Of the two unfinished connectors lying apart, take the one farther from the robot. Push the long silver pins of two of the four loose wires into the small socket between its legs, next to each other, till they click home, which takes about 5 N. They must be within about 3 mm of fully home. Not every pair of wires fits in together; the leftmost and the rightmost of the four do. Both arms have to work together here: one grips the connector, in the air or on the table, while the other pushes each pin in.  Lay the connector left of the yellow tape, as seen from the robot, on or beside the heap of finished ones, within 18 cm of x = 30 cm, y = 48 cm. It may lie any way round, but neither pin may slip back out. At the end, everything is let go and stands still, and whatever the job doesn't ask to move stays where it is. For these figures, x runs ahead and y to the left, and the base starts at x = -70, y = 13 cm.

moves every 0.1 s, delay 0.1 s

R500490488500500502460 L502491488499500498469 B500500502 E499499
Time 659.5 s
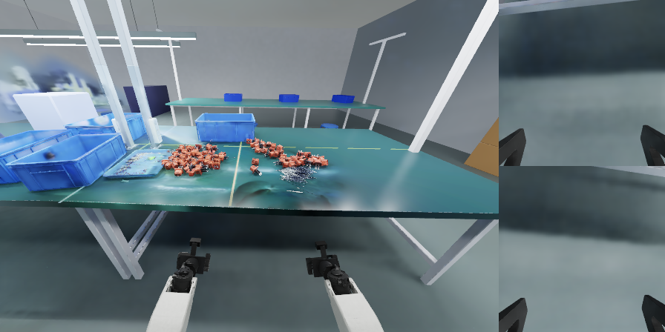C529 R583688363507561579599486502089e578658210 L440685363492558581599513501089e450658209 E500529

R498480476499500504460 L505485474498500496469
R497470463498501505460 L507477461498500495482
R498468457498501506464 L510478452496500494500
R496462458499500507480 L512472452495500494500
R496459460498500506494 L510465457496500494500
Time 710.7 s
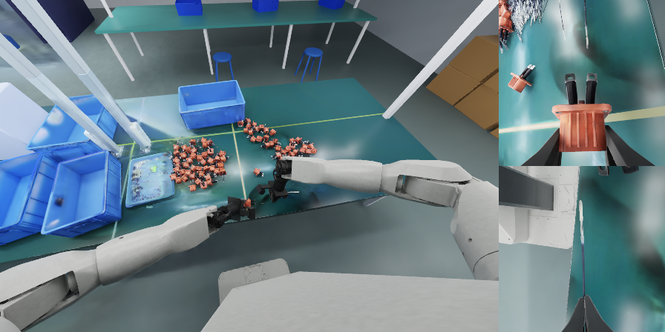C557 R534695322486592462474533591001e629601296 L500690320554566552502561421032e389610234 E488557

R491496501 L501504493
R491497500
R493497501e496505498 L499495505
R496497501e497504498 L499496504
R498498500 Le501503494
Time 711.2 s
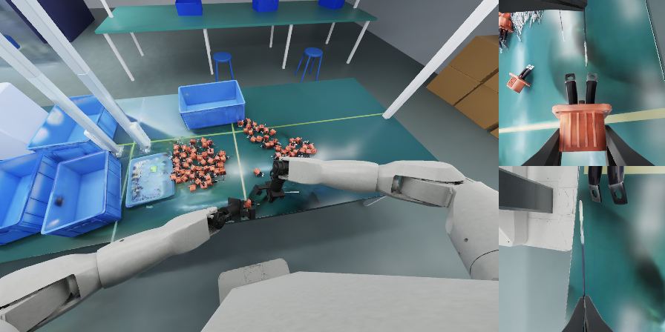C557 R531695321486592463474533591001e627602296 L501691319554566552502560420032e390612232 E488557

R499497501 Le501503494
R499496502 L501501497
R499496502
R499497501 L499497502
R499497501 L499498501
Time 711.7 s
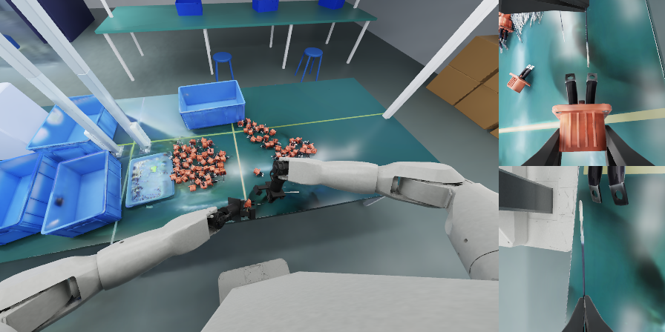C557 R531696321486592463475533591001e627603296 L501691318554567551502560420032e390613231 E488557

R499497500
R499498500
hold
L500498501
L500498501
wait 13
R500497504 L500498503
R500496508 L499499505
R498495514 L498498511
R497494519 L497499514
R496493520 L499497517
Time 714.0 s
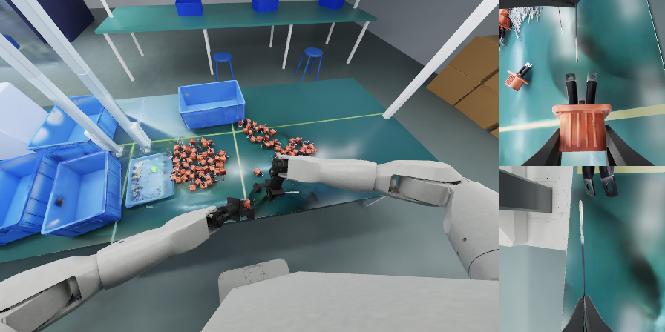C557 R531695324487592462475534591001e626602297 L500692320554567551501560420032e390613231 E488557

R496493518 L500496517
R497495514 L500496512
R498496511 L500497509
R498497509 L500498508
R498496509 L501497508
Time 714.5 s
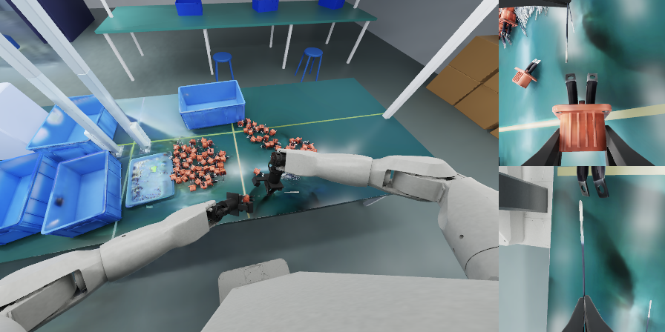C557 R529693331486592462475533591001e622601300 L498692325554567551501560420032e392613234 E488557

R498496508 L501496507
R498497506 L502496506
R498498505 L501497506
R498500503 L501498504
R498501501 L501497503
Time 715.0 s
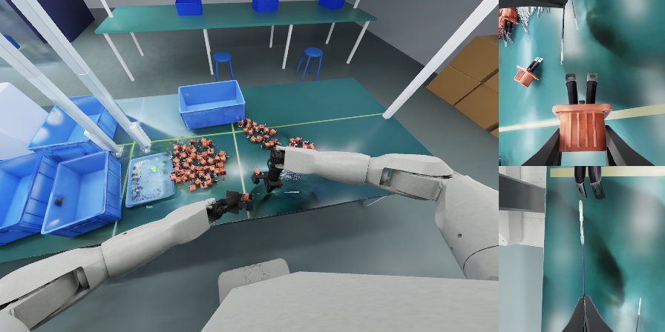C557 R528693333486592463475533591001e621601300 L498692327554567551501560420032e392613235 E488557

R499501499 L501497502
R499501499 L502497502
L501497502
L501498501
hold
